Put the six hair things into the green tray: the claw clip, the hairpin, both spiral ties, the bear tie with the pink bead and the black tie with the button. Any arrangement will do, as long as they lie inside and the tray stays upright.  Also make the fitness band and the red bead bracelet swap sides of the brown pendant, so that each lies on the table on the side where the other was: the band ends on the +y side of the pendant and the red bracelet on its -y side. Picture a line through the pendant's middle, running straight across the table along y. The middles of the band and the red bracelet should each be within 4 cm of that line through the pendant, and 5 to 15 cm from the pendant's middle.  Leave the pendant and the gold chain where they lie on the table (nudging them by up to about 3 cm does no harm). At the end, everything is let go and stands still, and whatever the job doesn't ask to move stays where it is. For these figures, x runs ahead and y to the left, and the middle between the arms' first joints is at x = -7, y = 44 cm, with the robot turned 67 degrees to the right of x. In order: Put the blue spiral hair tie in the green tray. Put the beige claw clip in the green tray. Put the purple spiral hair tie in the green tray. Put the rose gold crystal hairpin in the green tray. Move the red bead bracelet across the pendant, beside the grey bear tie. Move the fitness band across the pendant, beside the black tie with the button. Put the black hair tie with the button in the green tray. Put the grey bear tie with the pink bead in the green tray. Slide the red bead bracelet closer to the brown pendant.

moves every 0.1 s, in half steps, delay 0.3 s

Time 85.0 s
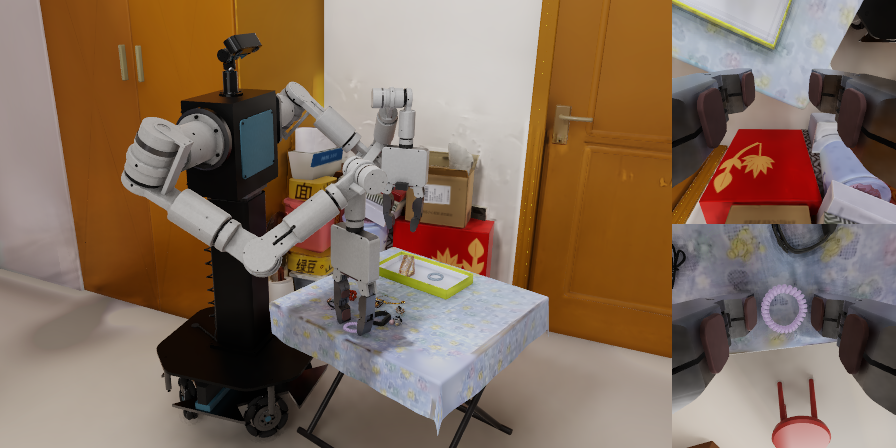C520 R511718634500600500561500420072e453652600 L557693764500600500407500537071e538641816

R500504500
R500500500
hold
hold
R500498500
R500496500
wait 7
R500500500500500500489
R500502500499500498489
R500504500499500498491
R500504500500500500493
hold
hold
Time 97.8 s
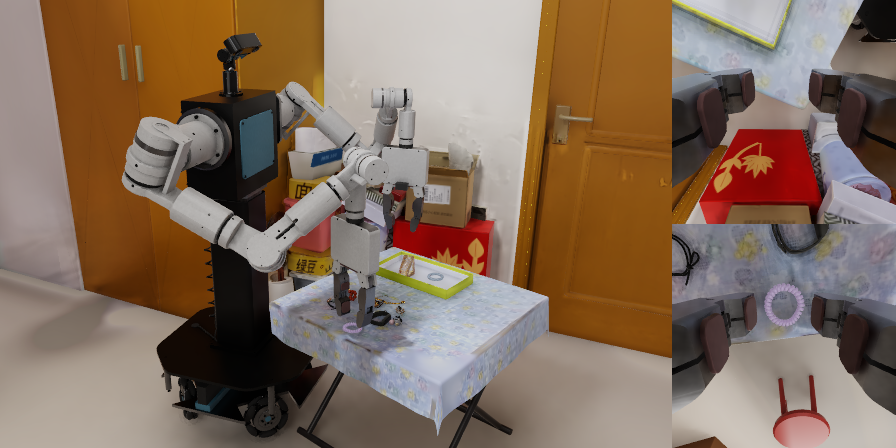C520 R511712634499600501560501420072e456648599 L557693764500600500407500537071e538641816

hold
hold
hold
hold
hold
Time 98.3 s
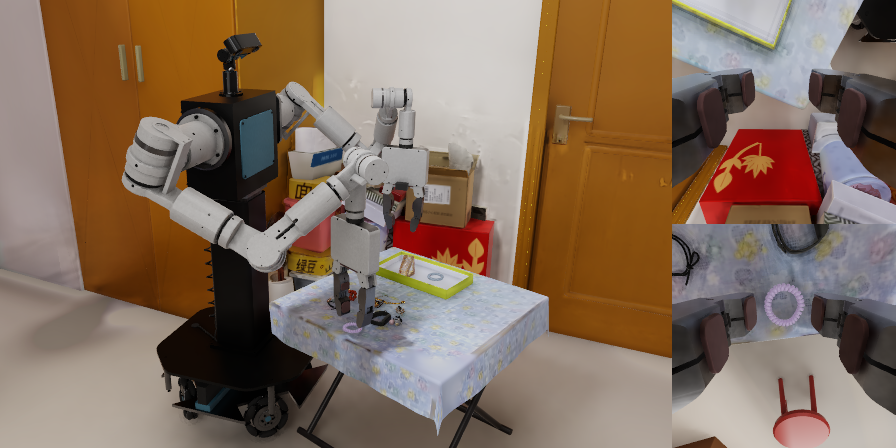C520 R511712634499600501560501420073e456648599 L557693764500600500407500537071e538641816

hold
hold
hold
R500498500500492500500
R500498500500486500500
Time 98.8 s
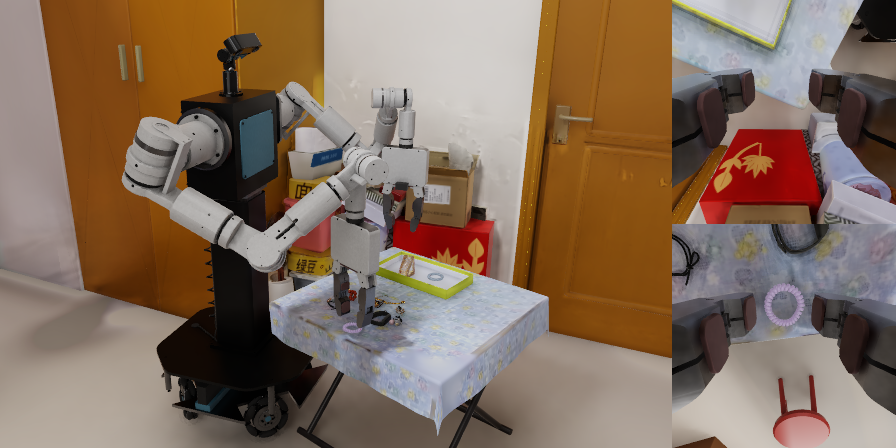C520 R511712634499600501560501420073e456648599 L557693764500600500407500537071e538641816

R500498500498478501500
R500498500497470499500
R499500498499468498500
R499500498500468500500
R499500498500468500500
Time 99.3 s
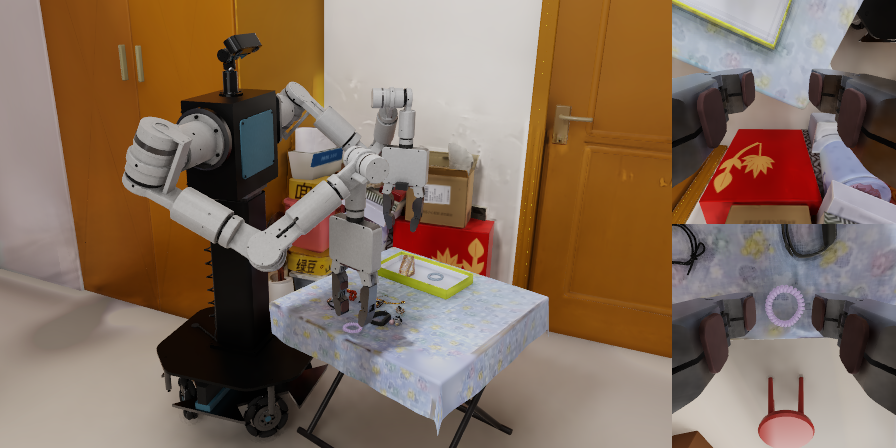C520 R511711634500600500571500429074e456647599 L557693764500600500407500537071e538641816

R499500498500466500500e499504504
R499502498498472501500e500506511
R501504502500480500500
R500502500500490500500
hold
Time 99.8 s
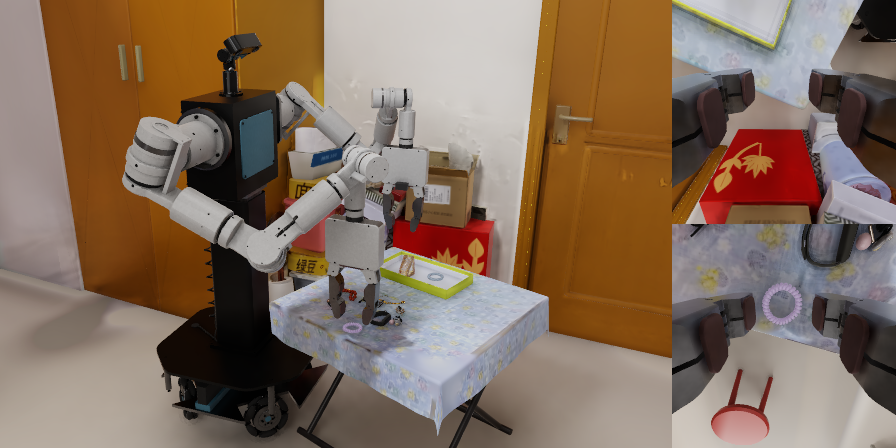C520 R511711634500600500589500455074e456647597 L557693764500600500407500537071e538641816

hold
hold
hold
hold
hold
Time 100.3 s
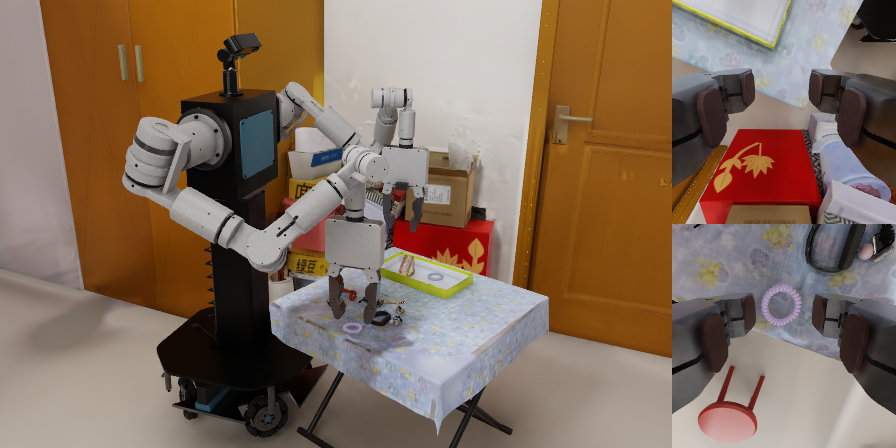C520 R511711634500600500592499461074e456647598 L557693764500600500407500537071e538641816

hold
hold
hold
hold
hold
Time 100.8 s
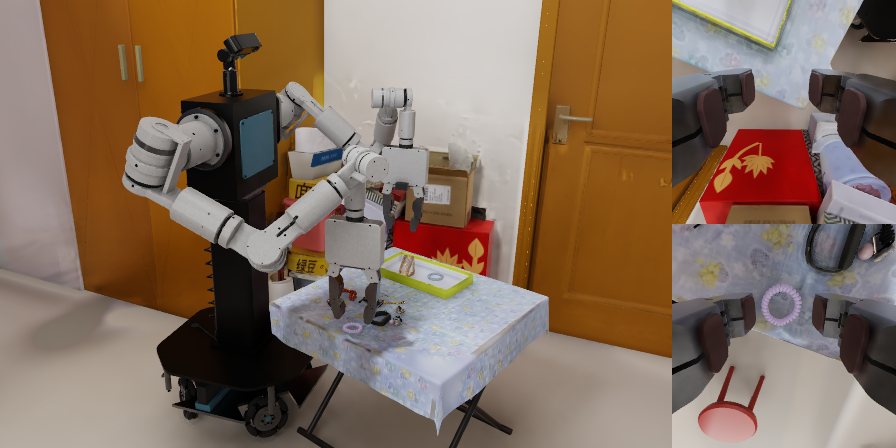C520 R511711634500600500592499461074e456647598 L557693764500600500407500537071e538641816

hold
hold
hold
hold
hold
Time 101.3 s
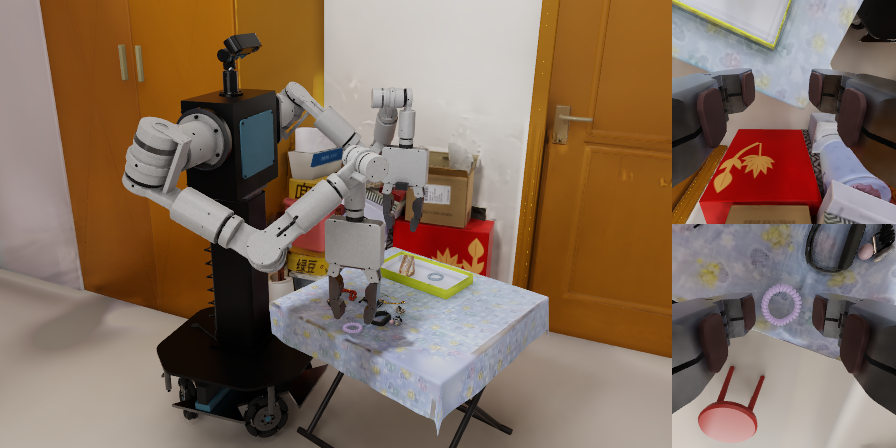C520 R511711634500600500592499461074e456647598 L557693764500600500407500537071e538641816

hold
hold
hold
R498506501
R494510500
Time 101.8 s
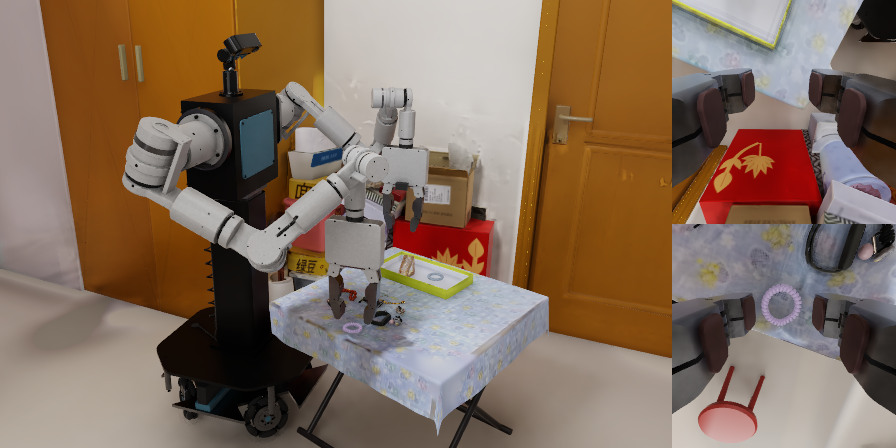C520 R511711634500600500592499461074e456647598 L557693764500600500407500537071e538641816

R494510500
R498510501
R500510500
R500510500e495514508
R500508500e495514510
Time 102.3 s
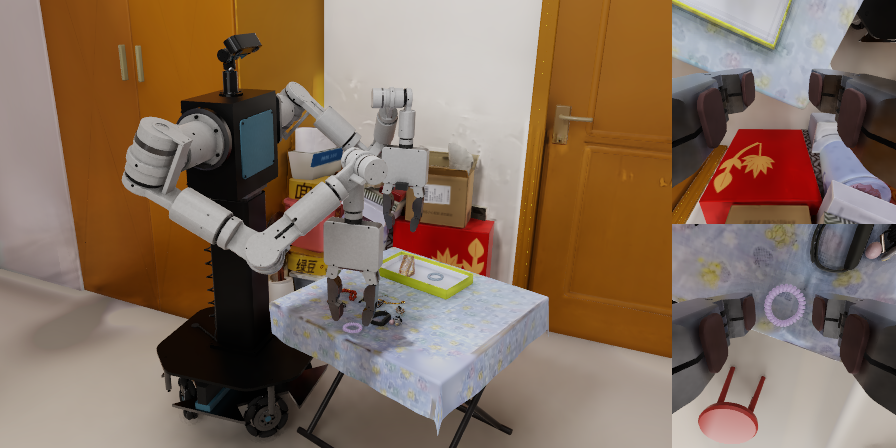C520 R510713634500600500592500462074e455648598 L557693764500600500407500537071e538641816

R499508503
R498508501
R500506500
hold
R500504500
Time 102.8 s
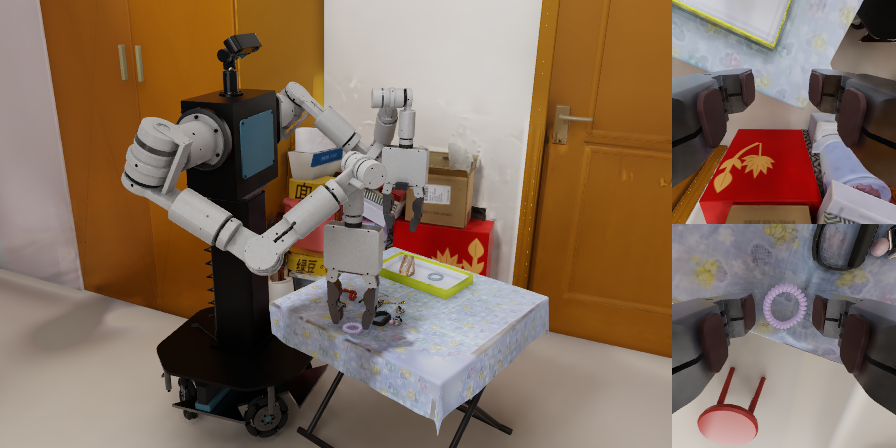C520 R510715634500600500592500461074e454650599 L557693764500600500407500537071e538641816

R500506500
R499506498
R500504500
hold
R500504500
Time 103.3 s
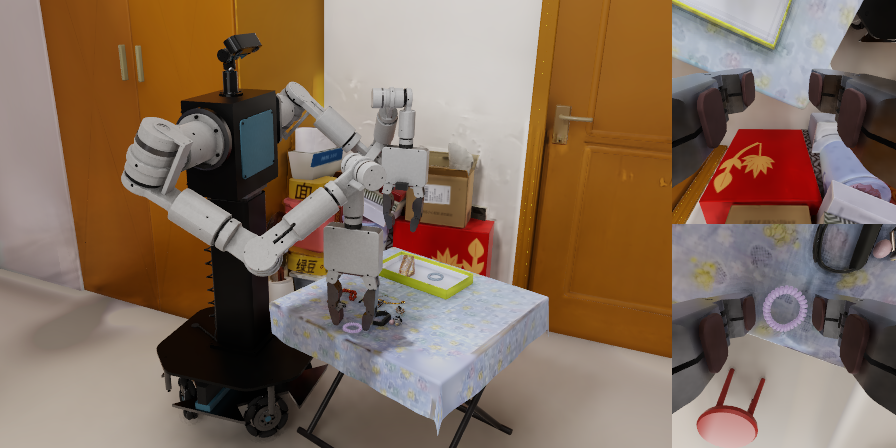C520 R510716634500600500592500461073e454651599 L557693764500600500407500537071e538641816

R500506500
R497504499
R499504498
R500504500
R500504500
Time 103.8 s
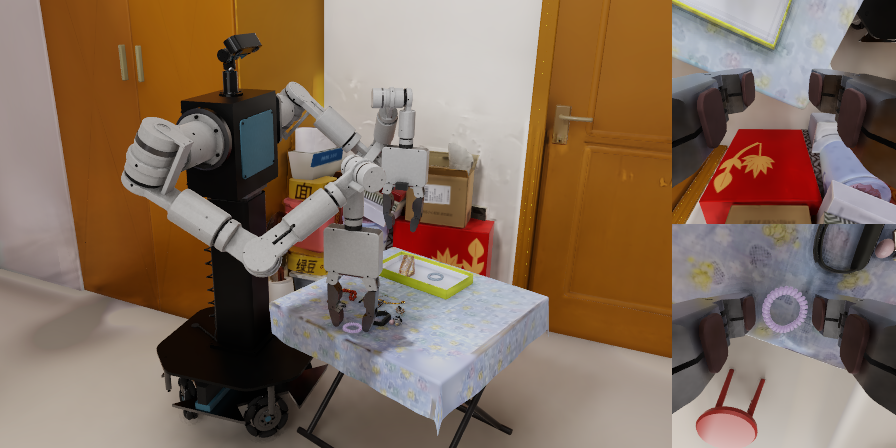C520 R510717634500600500592500461073e453651599 L557693764500600500407500537071e538641816

R500504500
hold
hold
hold
hold
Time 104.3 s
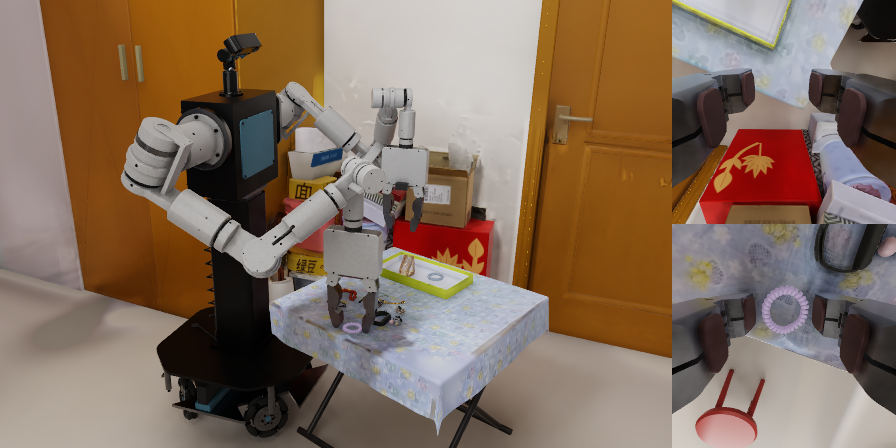C520 R510718634500600500592500461072e453652599 L557693764500600500407500537071e538641816

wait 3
R500502500501500502500
hold
hold
R500500500
hold
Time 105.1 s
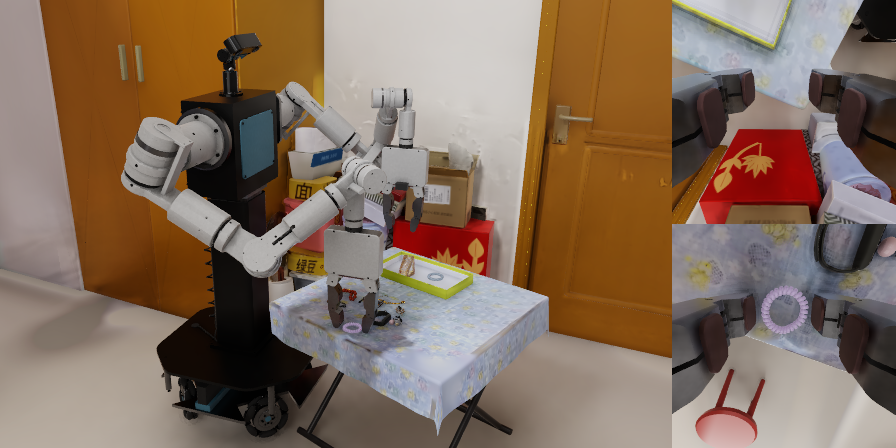C520 R510718634500600500592500461072e453652599 L557693764500600500407500537071e538641816

hold
hold
R500502500500500500491
R500502500499500498491
R499504498499500498489
R498504501500500500492
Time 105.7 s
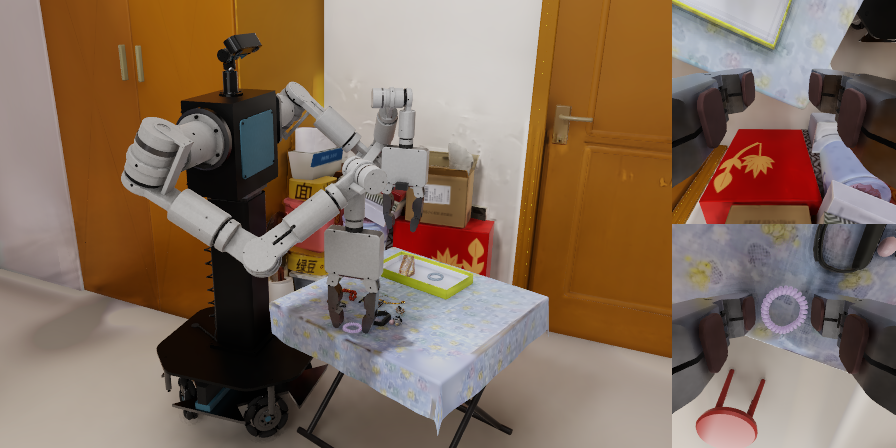C520 R510718634500600500592500461067e453652599 L557693764500600500407500537071e538641816

R500502500500500500506
hold
R500502500500500500494
R500502500500500500494
R500502500500500500508
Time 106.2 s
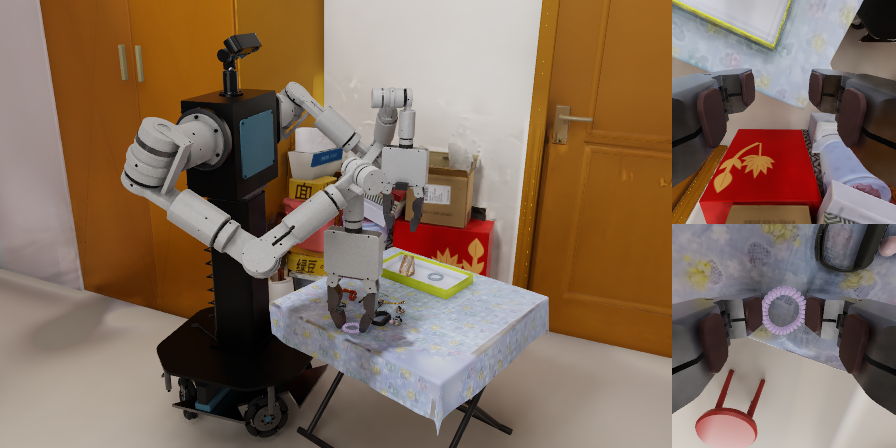C520 R510719634500600500592500461051e453652599 L557693764500600500407500537071e538641816

hold
R500502500500500500494
hold
R500502500500500500509
hold
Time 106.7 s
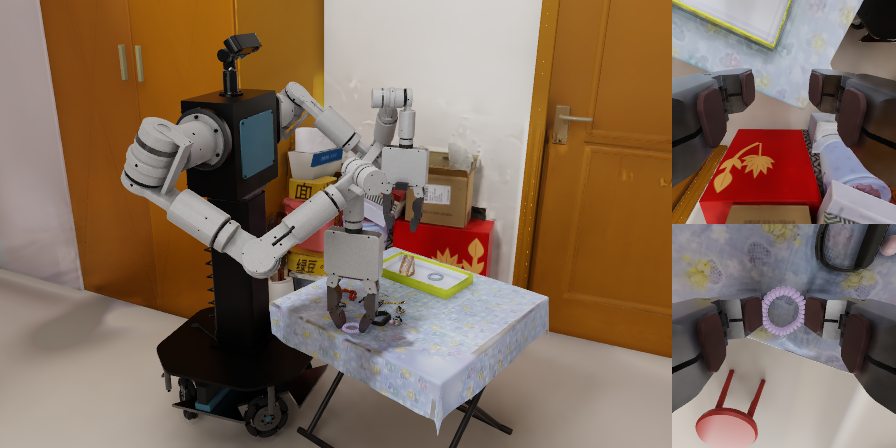C520 R510719634500600500592500461040e453652599 L557693764500600500407500537071e538641816

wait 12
R500498500
R500496500
R500494500
R500492500
R502482499
R502474499
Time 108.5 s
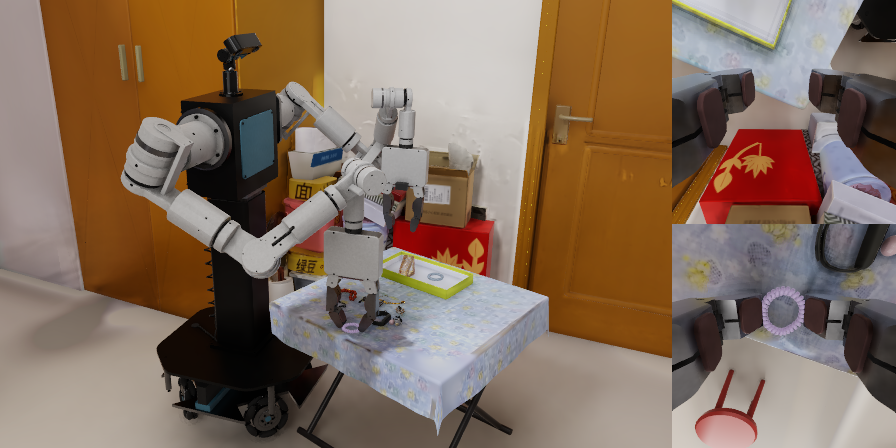C520 R510719634500600500592500461036e453652599 L557693764500600500407500537071e538641816

R503460501500500494500
R503448501501500485500
R503468501500500489500
R499494498
hold
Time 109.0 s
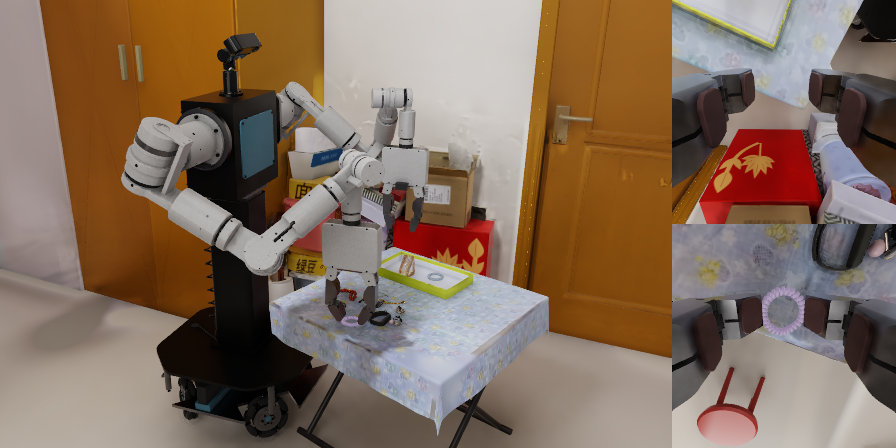C520 R510712634503600500592497461036e454650599 L557693764500600500407500537071e538641816

hold
R504486505502502499500
R507472508
R529466528504506494500
R549464548505512490500
R561476563507514489500
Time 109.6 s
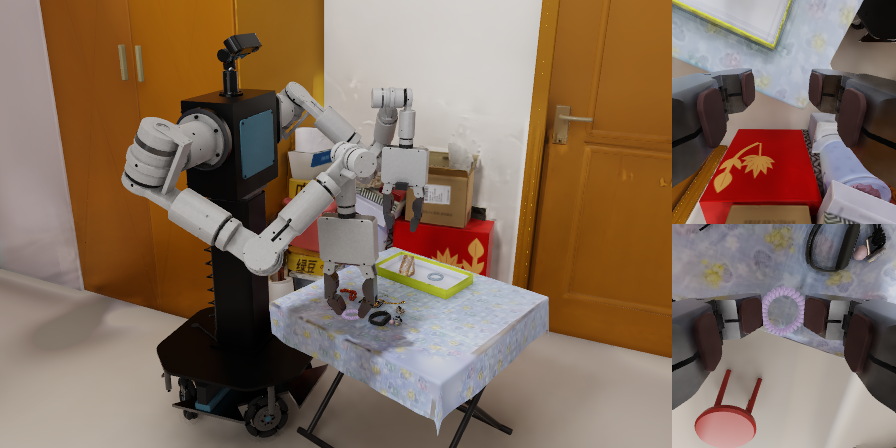C520 R510708634506600500592494461036e455650599 L557693764500600500407500537071e538641816

R568490571509514488500
R569496573508514486500
R569498573508514486500
R569500573509514488500e513486523
R569500573509514488500e512482517
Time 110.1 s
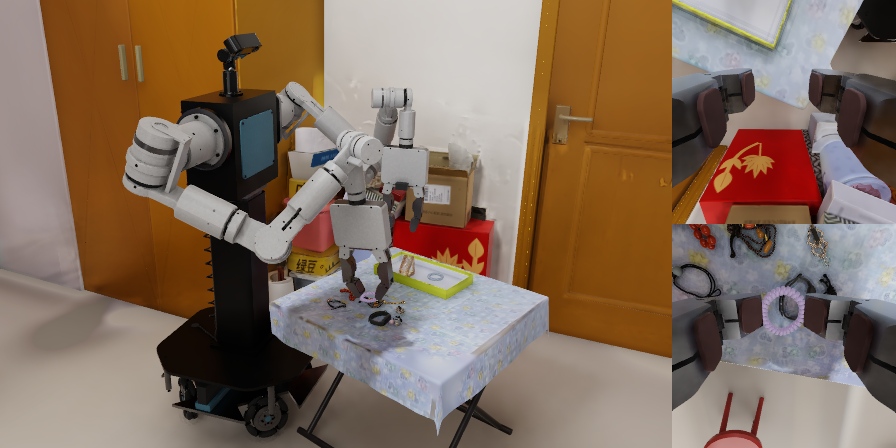C520 R525702649516599505586489449036e460646607 L557693764500600500407500537071e538641816

R570498568509514488500
R568500571510514488500
R569502573510514488500
R567502572511514490500e512478517
R567500572511514490500e514472510
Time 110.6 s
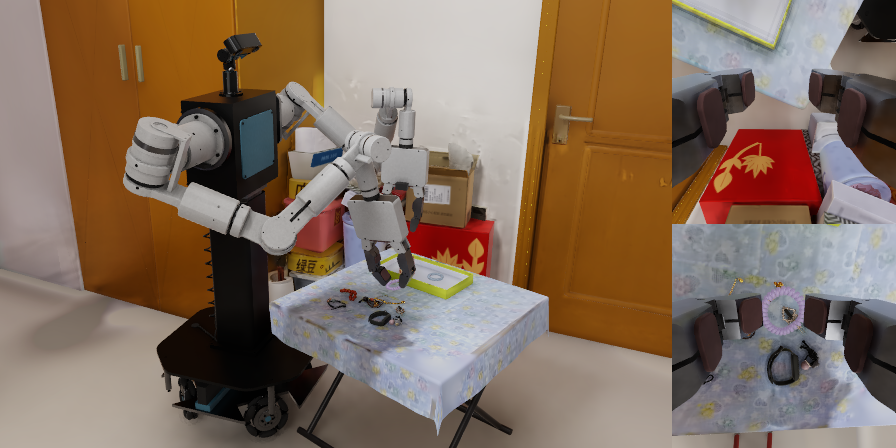C520 R545701668529595510575484436036e463643615 L557693764500600500407500537071e538641816

R568500565511514490500
R568506569511514490500
R567510572511514490500
R554528559510510492500e504490516
R540540545508506493500e501494502
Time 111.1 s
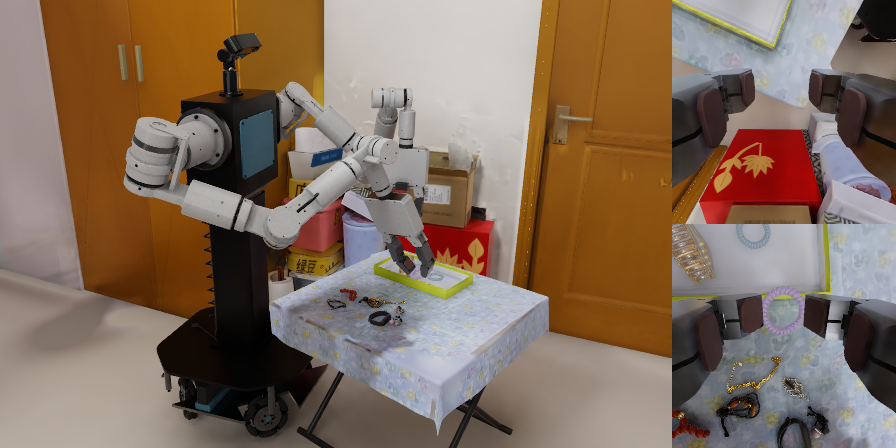C520 R564702687541590515564484425036e466639622 L557693764500600500407500537071e538641816

R525542521502504495500
R512540510501502497500
R502532506
R499520503e502494489
R500510500501502502519e506486487
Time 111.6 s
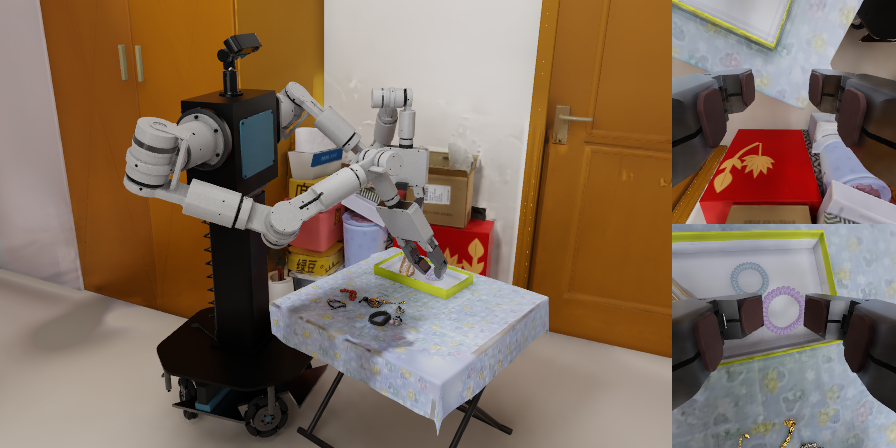C520 R576709699548586518557485419036e466638627 L557693764500600500407500537071e538641816

R500504494498500501519
R502498499500500500520
R500500500500500500519
hold
hold
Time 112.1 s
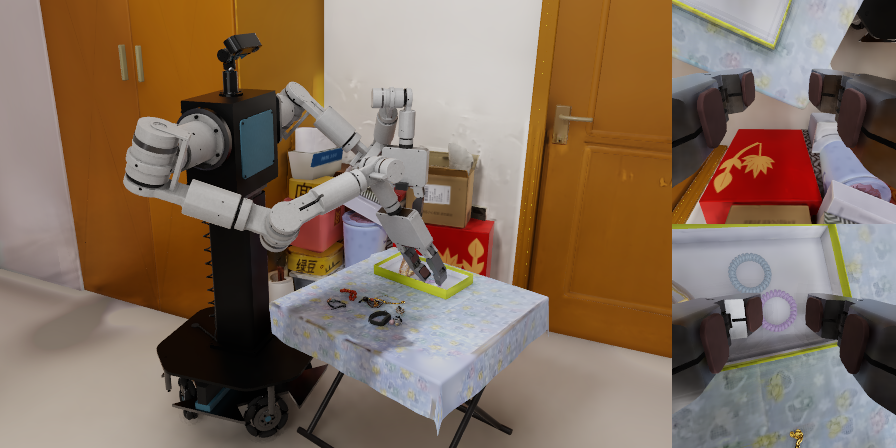C520 R576714700548586518556486419058e466639627 L557693764500600500407500537071e538641816

hold
hold
hold
hold
hold
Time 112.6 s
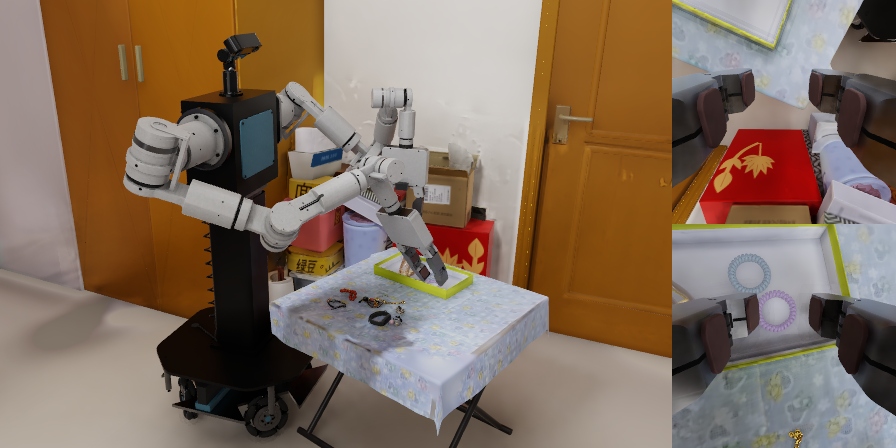C520 R576713700548586518556486419067e466639627 L557693764500600500407500537071e538641816

hold
hold
hold
hold
hold
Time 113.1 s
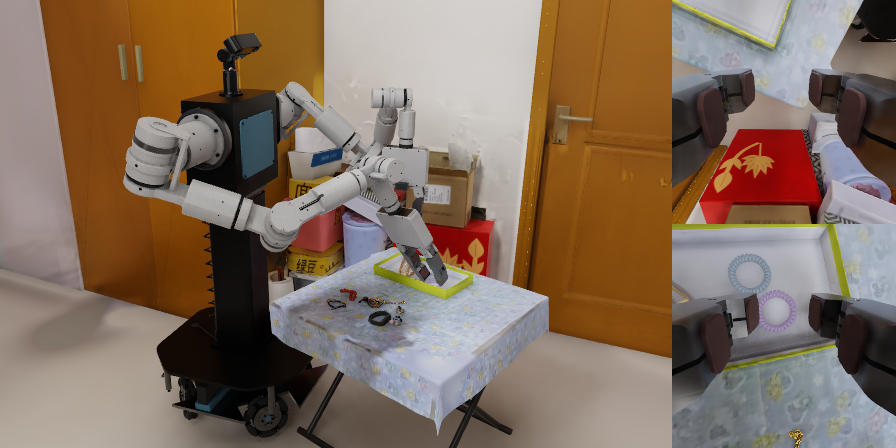C520 R576713700548586518556486419067e466639627 L557693764500600500407500537071e538641816

hold
hold
hold
hold
hold
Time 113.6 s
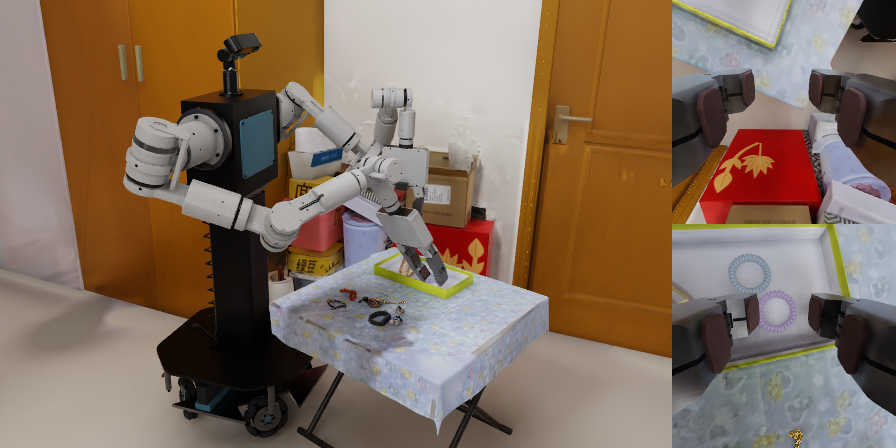C520 R576713700548586518556486419067e466639627 L557693764500600500407500537071e538641816

hold
hold
hold
hold
hold
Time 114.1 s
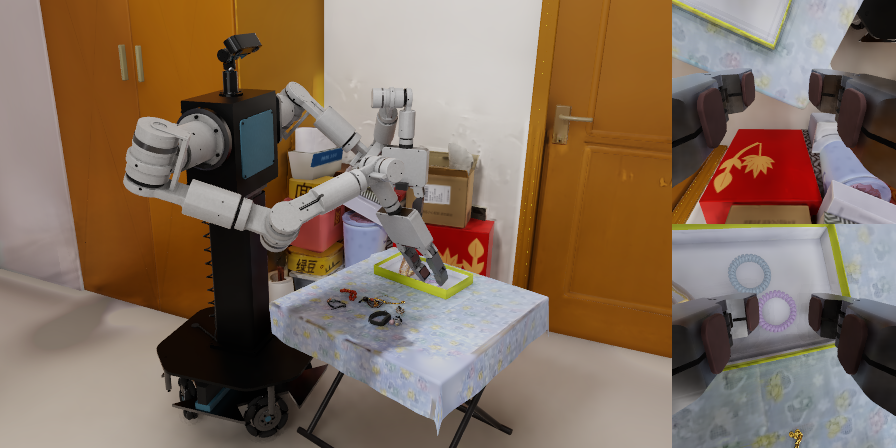C520 R576713700548586518556486419067e466639627 L557693764500600500407500537071e538641816

hold
hold
hold
hold
hold
